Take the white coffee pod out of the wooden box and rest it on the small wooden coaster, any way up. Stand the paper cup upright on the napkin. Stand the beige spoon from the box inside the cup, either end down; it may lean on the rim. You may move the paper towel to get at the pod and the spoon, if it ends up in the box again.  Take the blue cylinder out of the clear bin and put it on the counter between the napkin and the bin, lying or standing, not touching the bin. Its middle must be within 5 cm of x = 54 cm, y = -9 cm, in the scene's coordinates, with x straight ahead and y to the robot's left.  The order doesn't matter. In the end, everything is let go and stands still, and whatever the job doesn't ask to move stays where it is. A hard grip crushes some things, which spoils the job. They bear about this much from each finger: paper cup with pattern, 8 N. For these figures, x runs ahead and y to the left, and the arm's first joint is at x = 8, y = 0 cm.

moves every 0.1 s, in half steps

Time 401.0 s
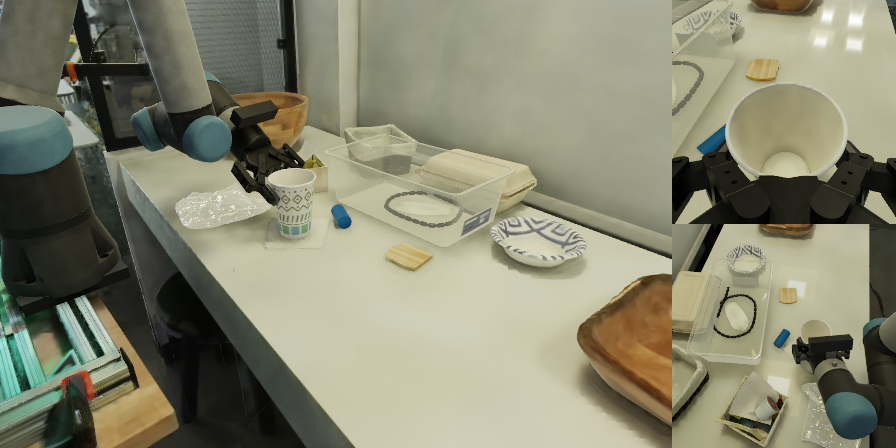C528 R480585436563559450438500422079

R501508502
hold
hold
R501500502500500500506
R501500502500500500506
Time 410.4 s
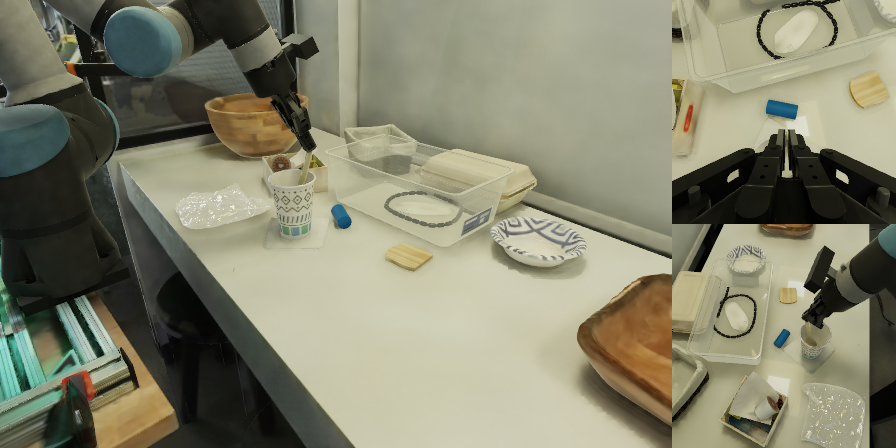C528 R488562439539590518542500409003

R498546497
R498524497
R498514497
R499506498
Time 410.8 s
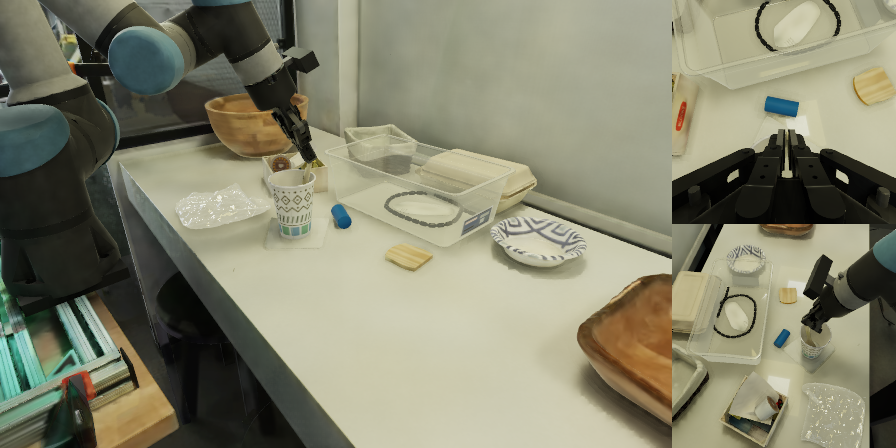C528 R488566439539590517542500409003

R499506498
R499506498
R499506498
hold
hold
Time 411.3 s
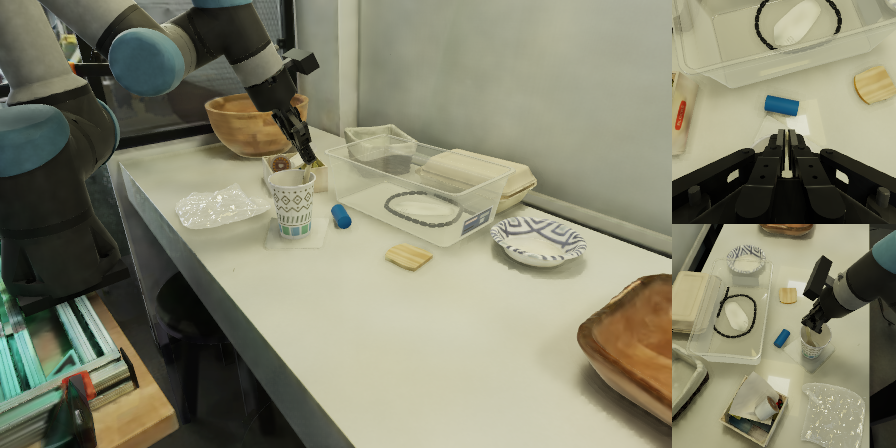C528 R488567439539591517542500409003

hold
hold
R502500499500500500521
R500498500500500500521
R500498500500500500520
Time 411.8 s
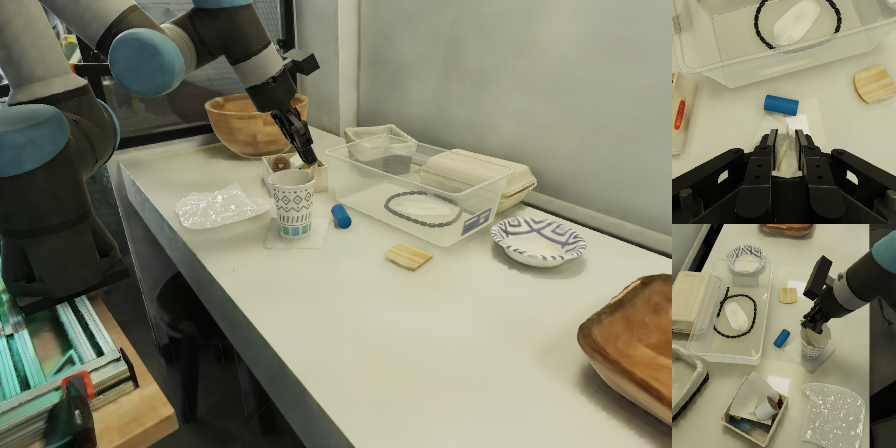C528 R488567439538591517542500409017

R500498500500500500507
hold
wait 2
R500486500
R500472500
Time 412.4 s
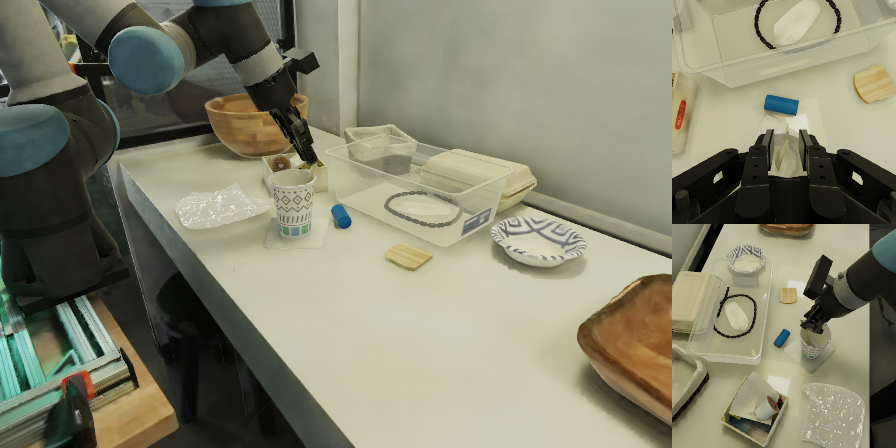C528 R488566439538591517542500409024

R498446507500496500500
R496432515498492501500
R487446542493478508539
R478474567490466513539
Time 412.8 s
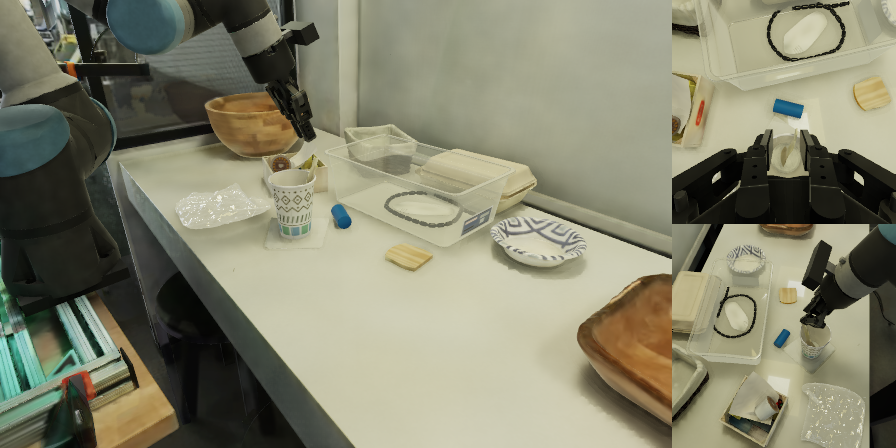C528 R486556443534592518549499413032

R466504601485448519537
R461514617481438522524
R457520628478432524511
R457520628478432524500
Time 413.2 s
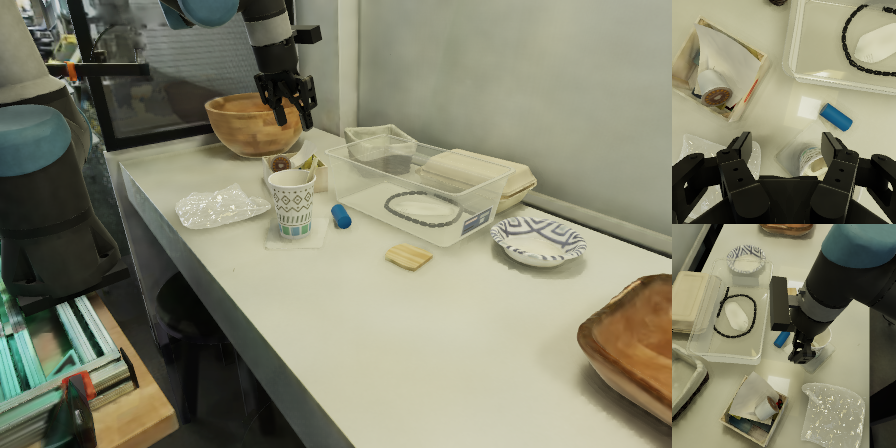C528 R479558464514598516578499438063

R455524629478434524500
R454530628479434526500
R459548609481442522500
R465564589486452518500
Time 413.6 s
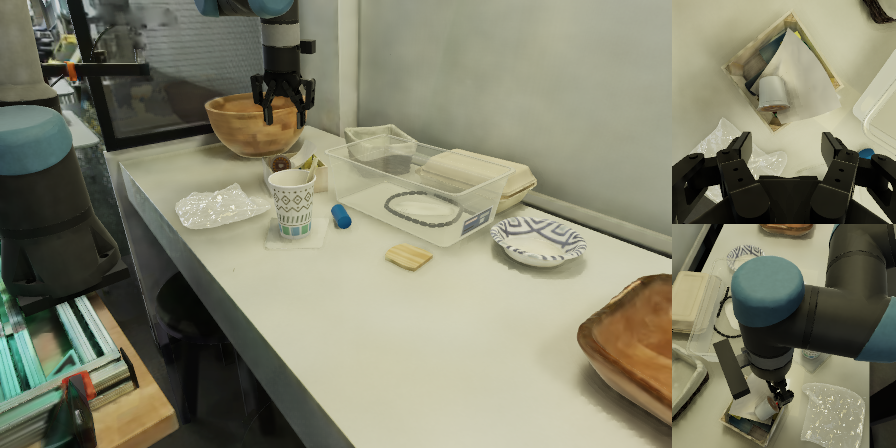C528 R472565486495600505596506472063

R477562550492472509500
R487548525496486505500
R494524505
R495512504
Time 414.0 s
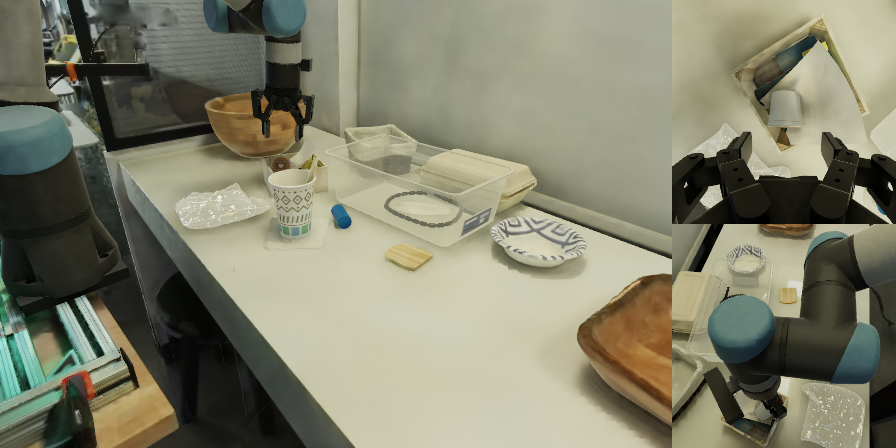C528 R470572491491600502598509481063

R496502501
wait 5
R498518501
R497534500
R493562500500502500500
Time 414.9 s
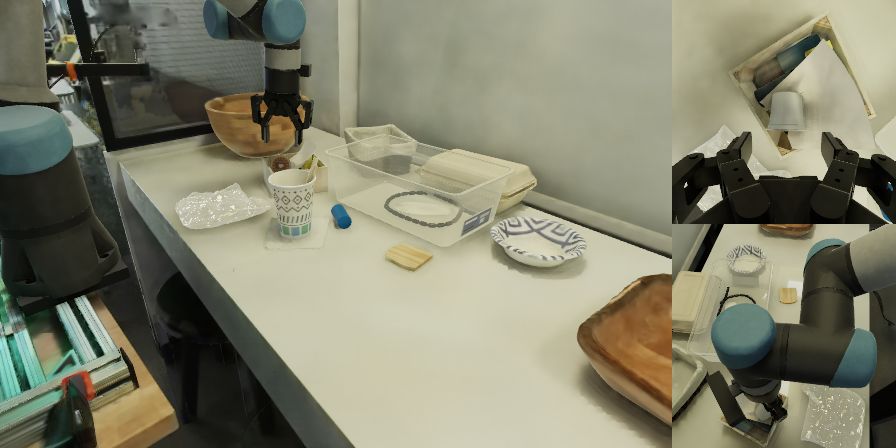C528 R469576491491600502598509481063

R490576500
R491566502
R496544501
R498520501
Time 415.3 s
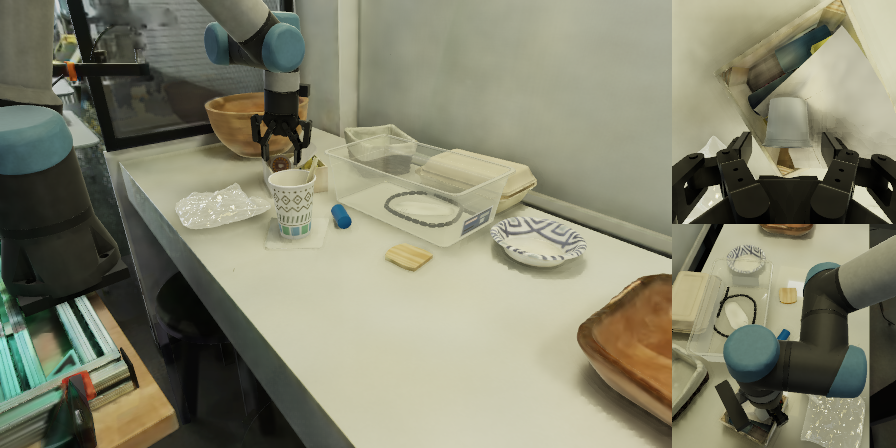C528 R468587491491600502598509481063

R500510500
R500502500
hold
R500502500500500500460
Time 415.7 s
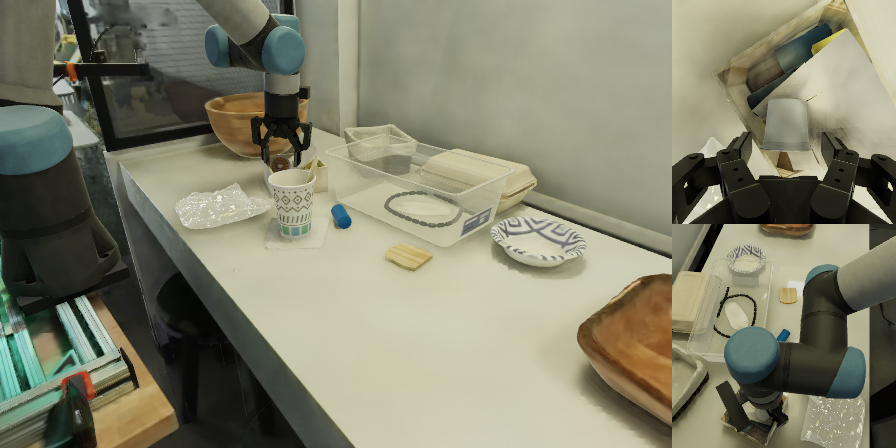C528 R468587491491600502598509481062

R500502500500500500460
R500502500500500500460
R500502500500500500460
R500502500500500500460
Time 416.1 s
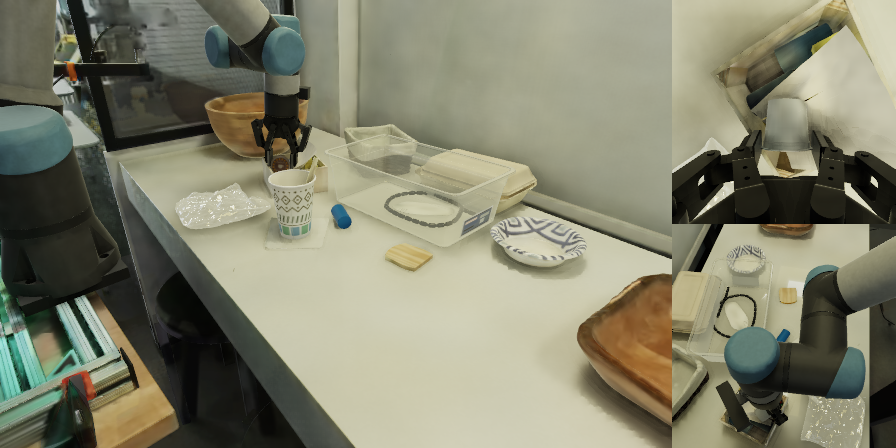C528 R468588491491600502598509481044

R500500500500500500460
R500484500
R499470498
R500432500
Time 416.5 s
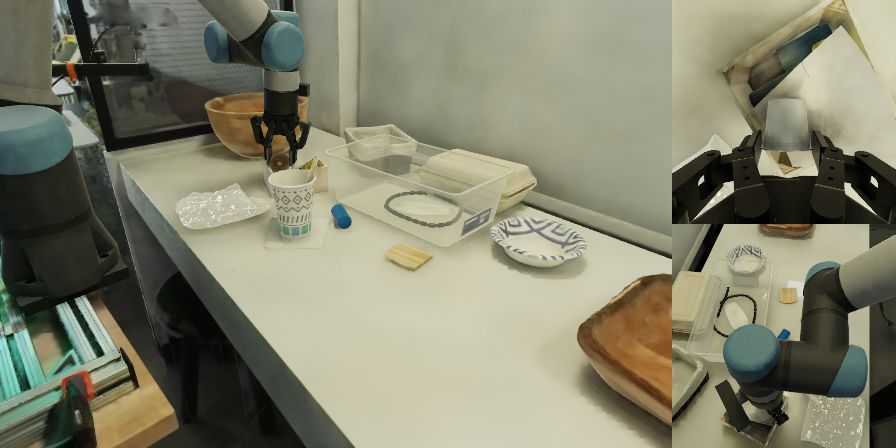C528 R468584491491600502598509481044

R501408502
R504410502
R504436502
R502468503
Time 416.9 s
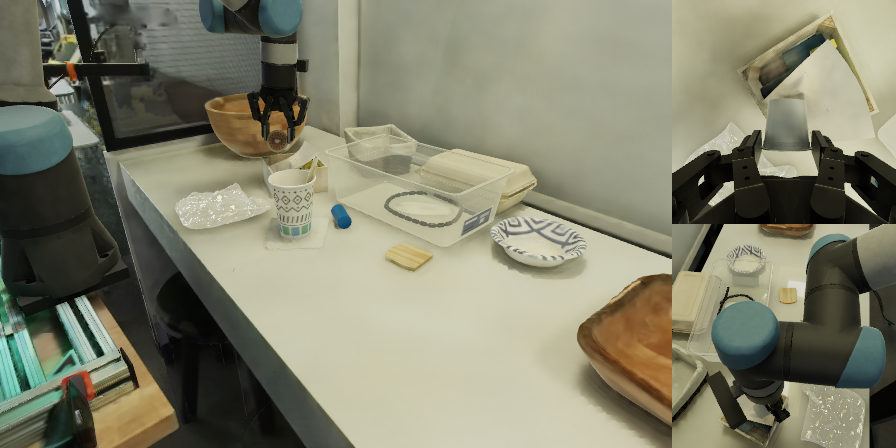C528 R468572491491600502598509481044

R502482503
R501492502
R503494500
R504494502
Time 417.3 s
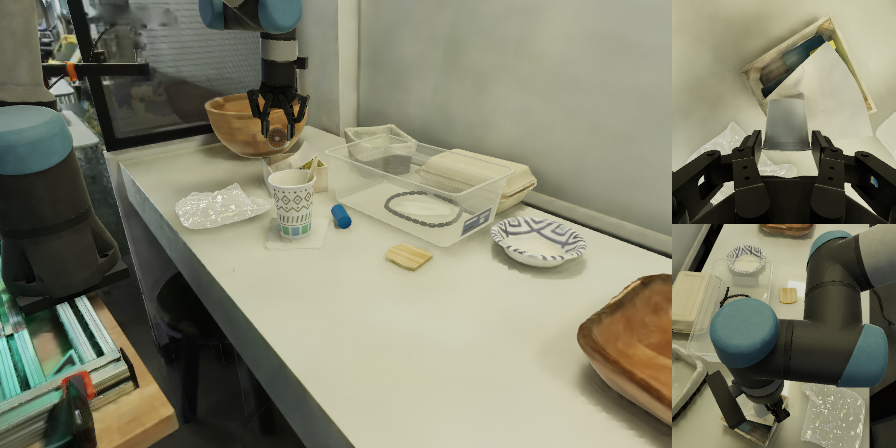C528 R468571491491600502598509481044

R504494502
R503496500
hold
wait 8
R509494488
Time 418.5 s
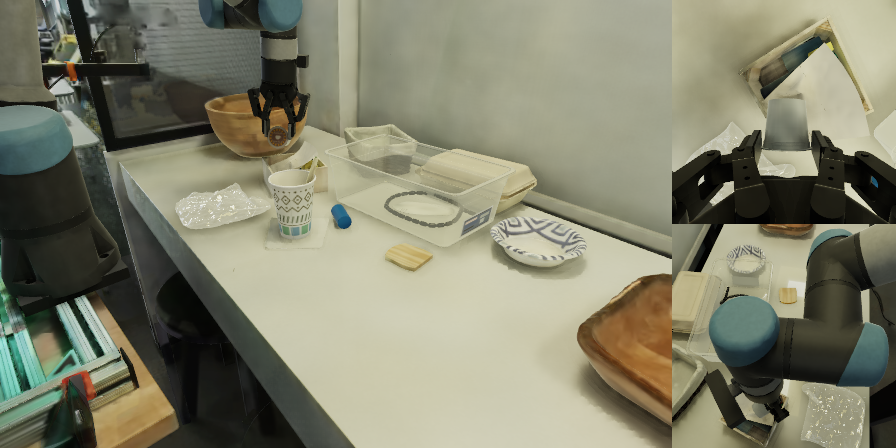C528 R468570491491600502598509481044

R516488478
R539472445
R556464422
R574458396
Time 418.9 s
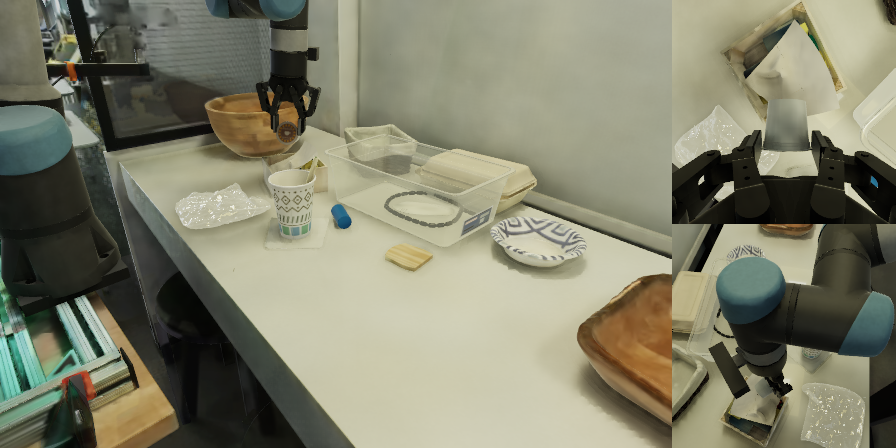C528 R476565480491600502598509481044

R579460390502500499490
R583466382504500499490
R585470380507500500490
R585480380507500500490
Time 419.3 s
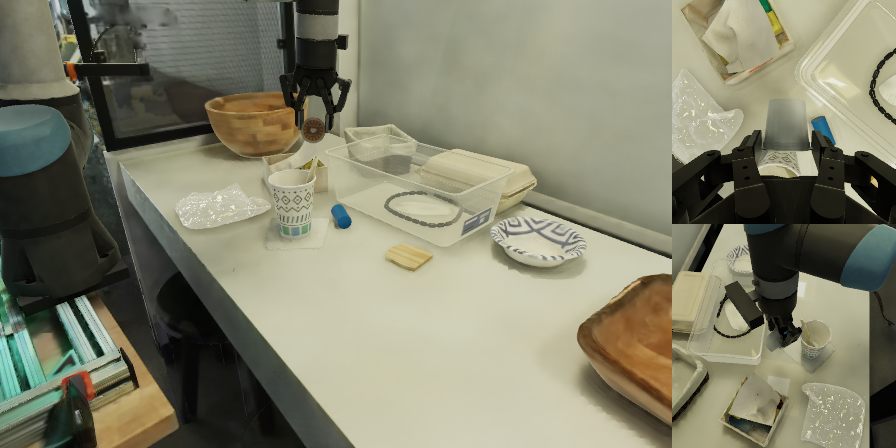C528 R492558459492600506598509481044

R585484380509500498490
R588492381512500499490
R588496381513500498490
R589500382513500498490
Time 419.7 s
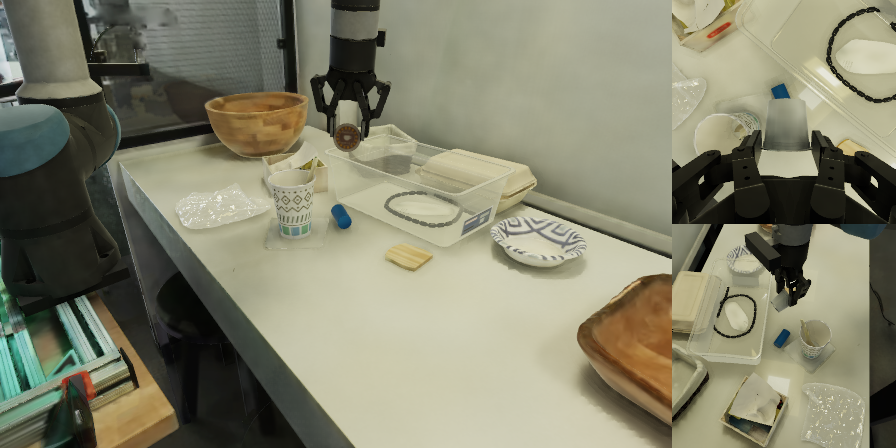C528 R508557437494599513598508482044

R588502381512500499490
R589512382513500500490
R587522384513500500490
R572556403512500499490
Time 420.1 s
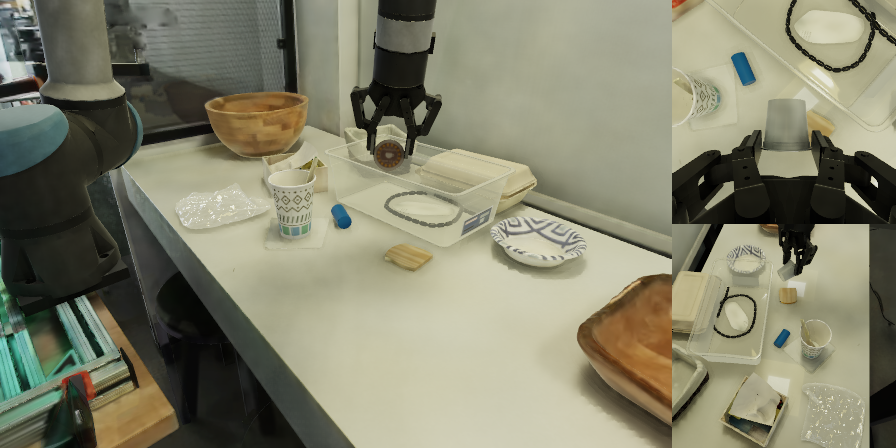C528 R524559416495598521598509482044

R558586421509500498490
R532624456
R517642477
R502640496
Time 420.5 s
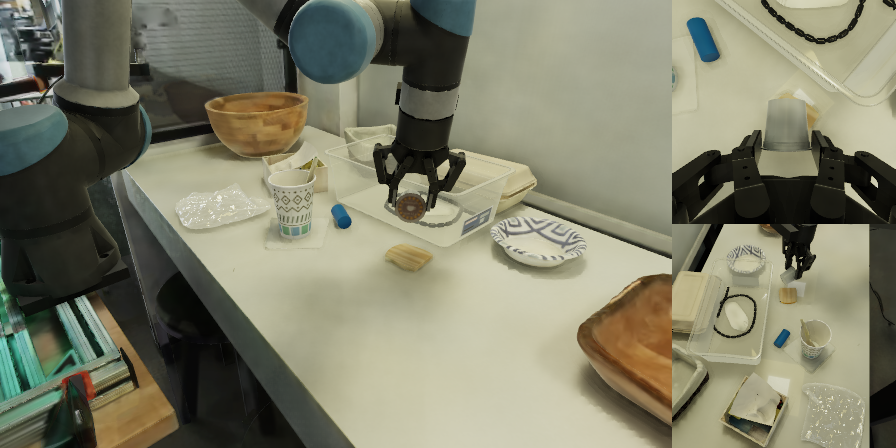C528 R530577408496597523598508482044

R499626498
R496588501
R496560501
R496526501
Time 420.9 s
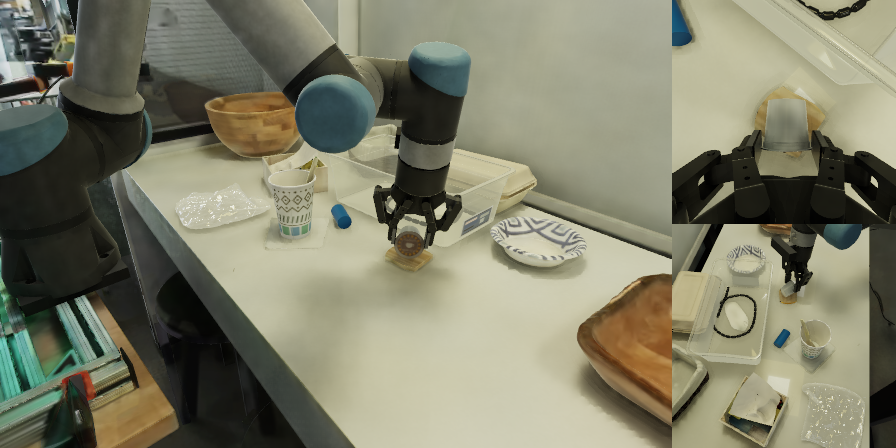C528 R530594407496597523598508482044

R496514501
R496506501
R498506501
R498506501
hold
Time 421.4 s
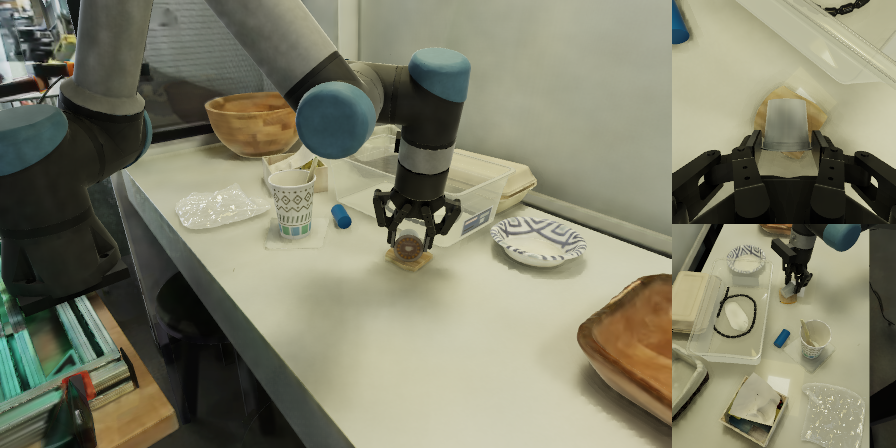C528 R530595407496597523598509482044

hold
hold
R498500501501500502518
R500500500501500502518
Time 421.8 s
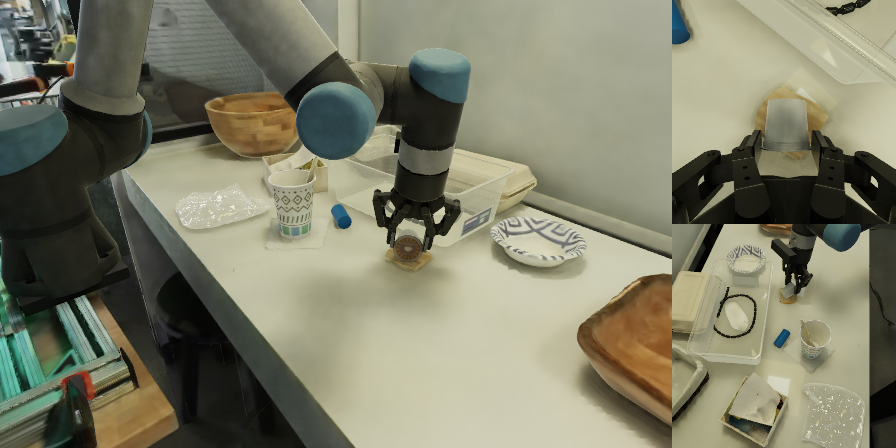C528 R530596408495597524598509483048

R500498500500500500518
R502498499500500500512
hold
hold
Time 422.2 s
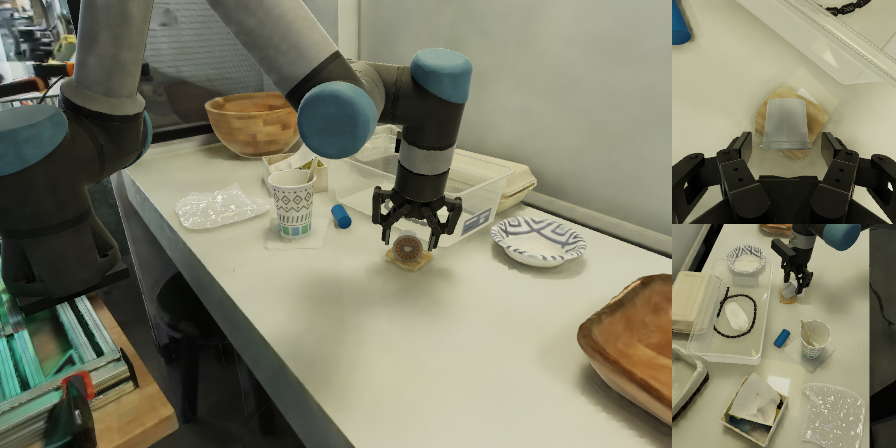C528 R530595407495597524598510483063

R500484500
R500466500
R500422500
R502388499
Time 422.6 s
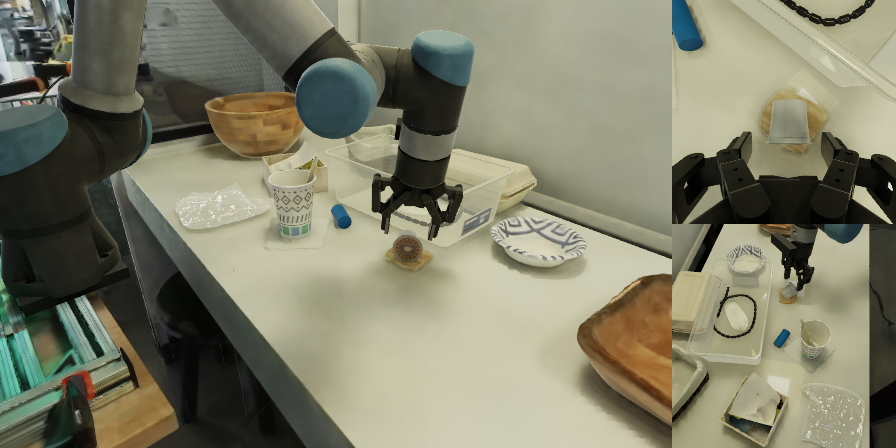C528 R530587408494597524598510483063

R503364500
R503364500
R502396499
R502426499
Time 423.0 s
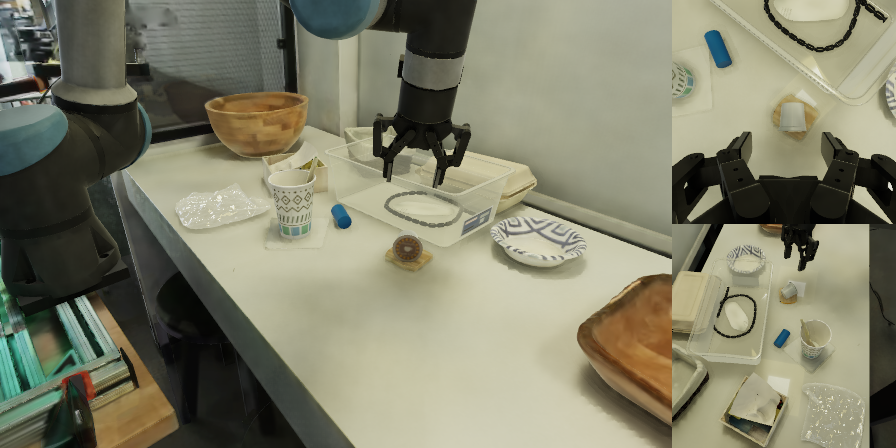C528 R530567408495597524598510483063

R502466499
R503484500
hold
hold
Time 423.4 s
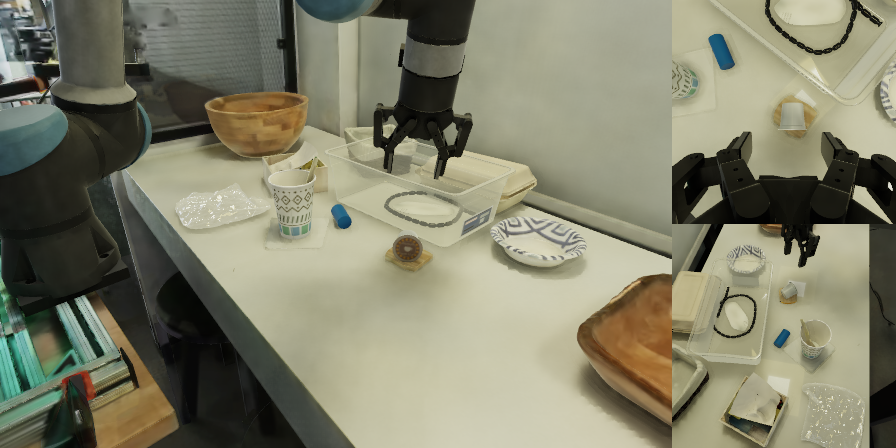C528 R530563407495597524598510482063

hold
hold
hold
hold
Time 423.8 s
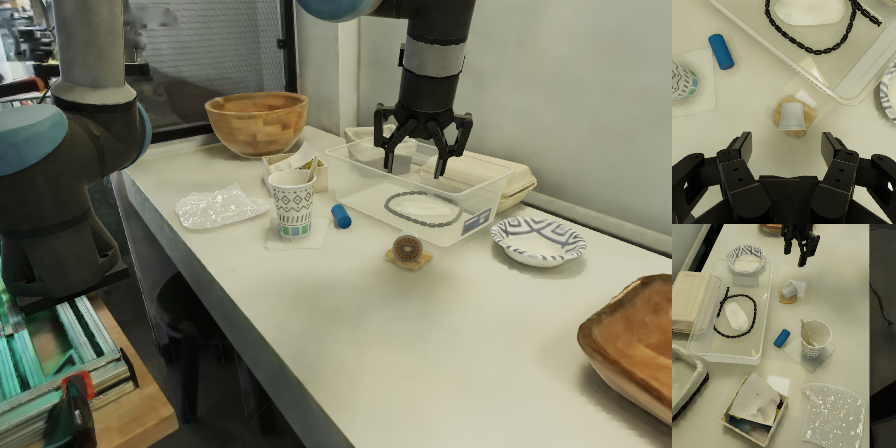C528 R530563407495597524598510482063

hold
hold
hold
hold
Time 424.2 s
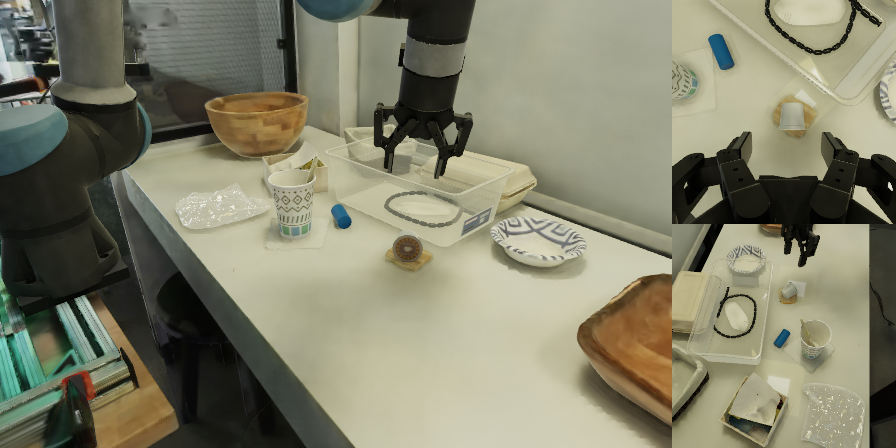C528 R530563407495597524598510482063

hold
hold
hold
hold
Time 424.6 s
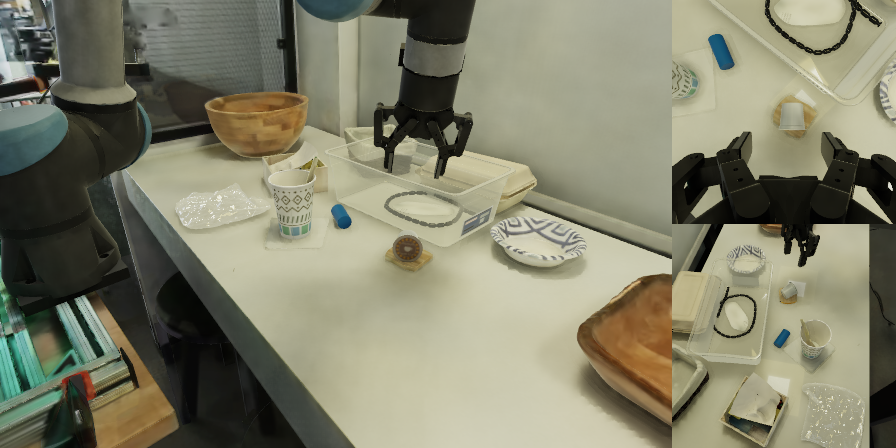C528 R530563407495597524598510482063

done
